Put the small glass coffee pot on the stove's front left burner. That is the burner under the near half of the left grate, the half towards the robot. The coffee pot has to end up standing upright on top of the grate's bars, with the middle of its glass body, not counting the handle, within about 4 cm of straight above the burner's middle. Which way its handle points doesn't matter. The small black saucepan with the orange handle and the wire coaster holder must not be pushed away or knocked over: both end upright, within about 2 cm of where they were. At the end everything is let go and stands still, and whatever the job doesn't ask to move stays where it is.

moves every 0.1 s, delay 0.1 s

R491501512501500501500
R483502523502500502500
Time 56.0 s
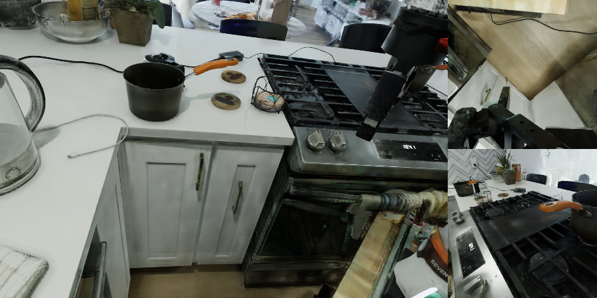C538 R568556342500600496438497421088e679498306

R471503540503500503500
R463504554504500503500
R456503565505499504500
R452502570505499504500
R449501572505498504500
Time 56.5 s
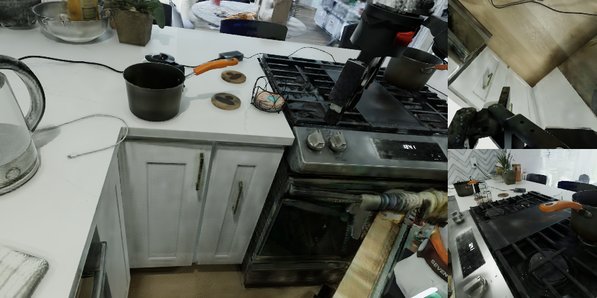C538 R555559359493600501437497422088e669493311

R448501573505498503500
R448501573505498503500
R447501573505498504500
R447501573505498504500
R447501573506499504500
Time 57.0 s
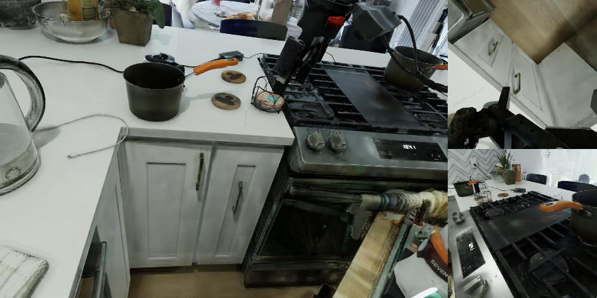C538 R537561383487599506438497422088e652488323

R447501573506499504460
R447501573506498504460
R447501574506498504461
R447501575506498504472
R447501575506498504481
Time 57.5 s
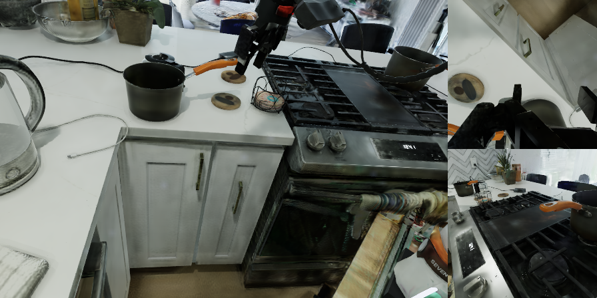C538 R521562404482598512438498422056e636488335

R446502575506498504491
R446504575506498504500
R445507575506498505500
R446511575507499505500
R446514575507499505500
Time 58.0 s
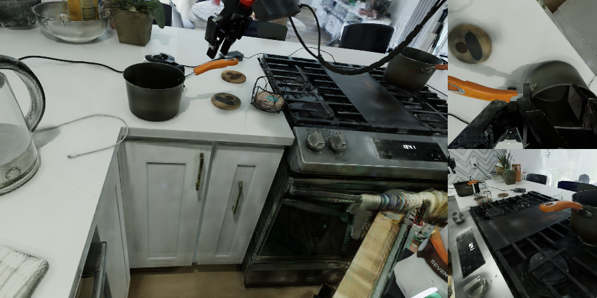C538 R503566428475595517438498422047e620495351

R448519573506498503500
R448522571504498502500
R452523566503498502500
R456523561503498501500
R465520551
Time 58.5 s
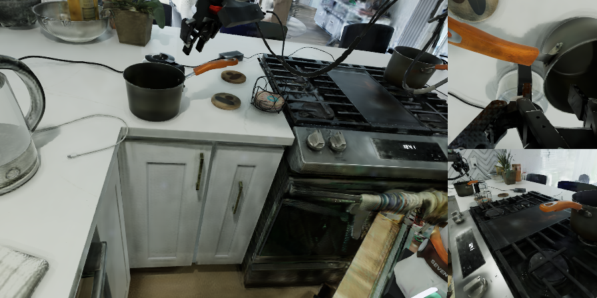C538 R485576451471594520438498422047e603509366

R472516543
R481507530
R489500521
R495495513
R499493509
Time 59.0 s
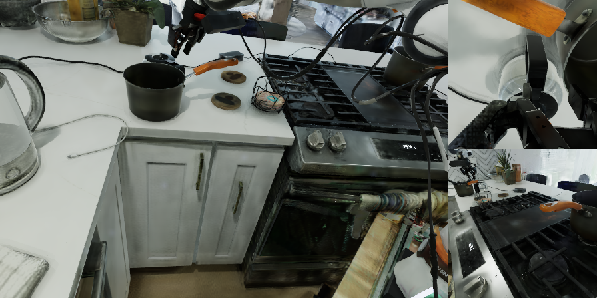C538 R479581458471593521438498421047e596520373

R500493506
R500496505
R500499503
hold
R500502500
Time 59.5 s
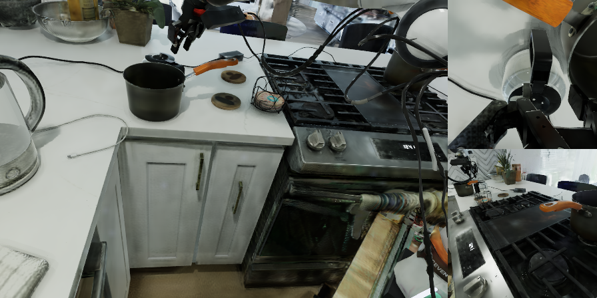C538 R479579460472593522439500421047e595521374

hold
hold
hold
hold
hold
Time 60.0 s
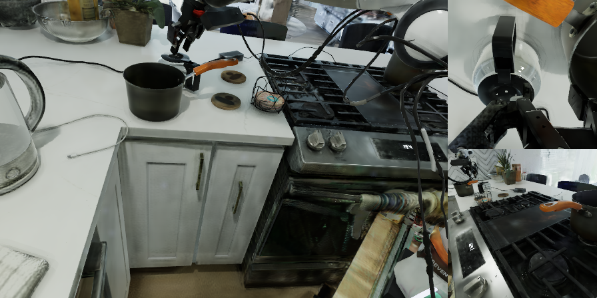C538 R479580460472594522439500421047e595522374

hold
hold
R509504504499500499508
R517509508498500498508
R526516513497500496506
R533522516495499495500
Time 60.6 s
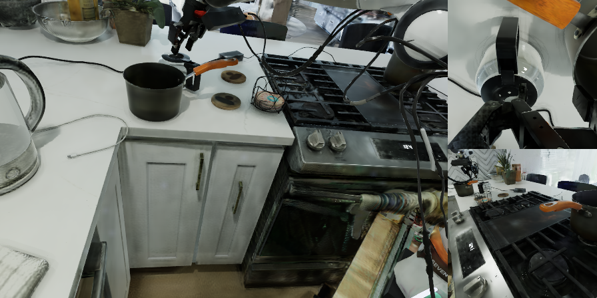C538 R483582463475594522439502421055e595522375

R532529517495499496500
R527534516495499497500
R516536511496499499500
R506535506496499501500
R498529503497499502500
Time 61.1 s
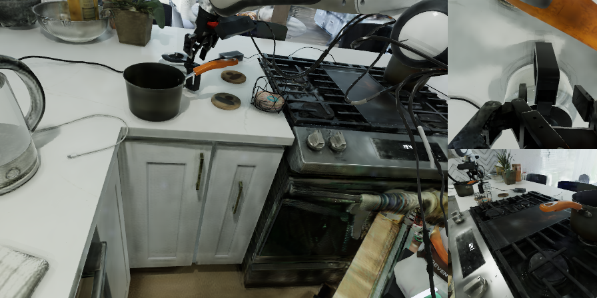C538 R492592469481596519439503420055e597523378

R494523502498500503500
R494514501498500504460
R494507500499500504460
R495503500499500504460
R496501499499500504460
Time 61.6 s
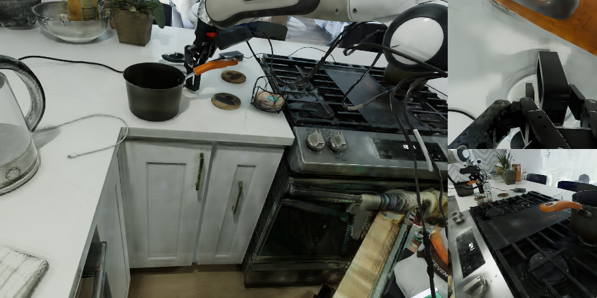C538 R492597470481596518440503420029e596526379

R496502499498500504469
R497502499498500503475
R497502499498500503475
R498502499499500502475
R499502499
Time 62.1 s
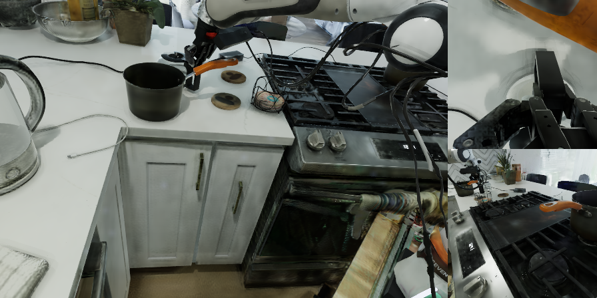C538 R491597470478596518439501420026e596526379

R500501498
R500501498
R501501498
R501501498
R501501498
R501501497
R501501497
R501501498
R501501498
R501501498
R502501499
R502501499
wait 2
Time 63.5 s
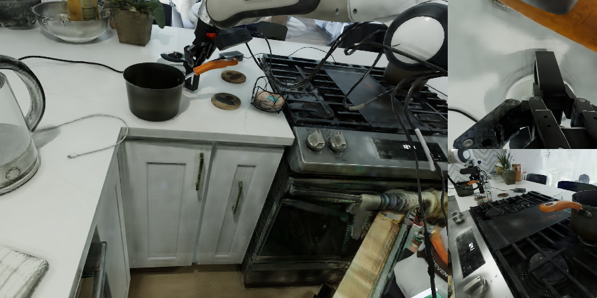C538 R491597469478596517440500420026e597525379

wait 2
R504490500
R507479499499501499490
R511461498499502499490
R514443498499503500490
R515421499500504500490
R517407499500505501490
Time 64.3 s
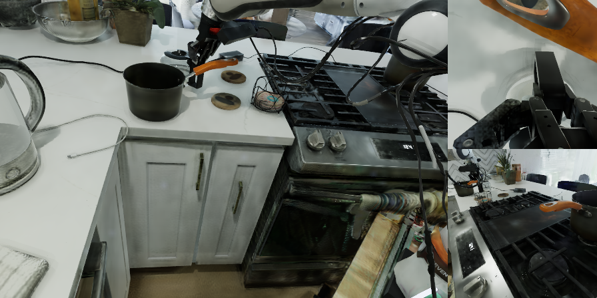C538 R495589468481597515439500421026e599521378

R523400498501506501490
R529400497501507501490
R545413495501511501490
R558425493501515502490
R572447490501519502490
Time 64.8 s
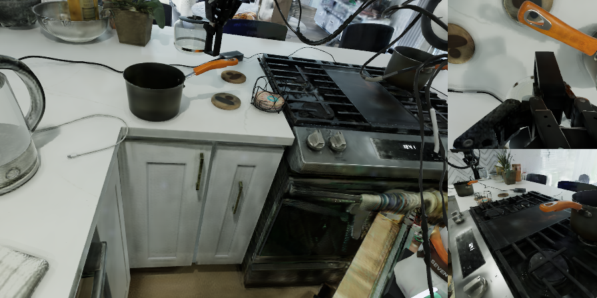C538 R510557466483597517432501426026e609509370

R584464485500520501490
R592479480500521501490
R593487478502521502490
R593493477503521503490
R592496477503521504490
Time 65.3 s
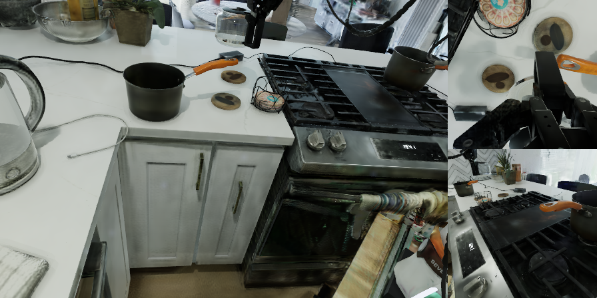C538 R540553462489598518419502441026e624495357

R592498477504521504490
R590498479504521504490
R589500480505521504490
R587500483506521503490
R585507485506521503490
